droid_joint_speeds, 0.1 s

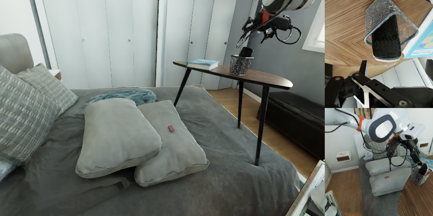R joints -19 -5 -14 -119 -6 148 31, 552 -368 176, 44 -34 -83, 81 55 21, 89. Camera 87 623 231, 69 -58 -44, -63 -78 5

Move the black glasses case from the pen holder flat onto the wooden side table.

[-0.01, 0.07, 0.00, 0.01, 0.03, 0.06, -0.03, 0.00]
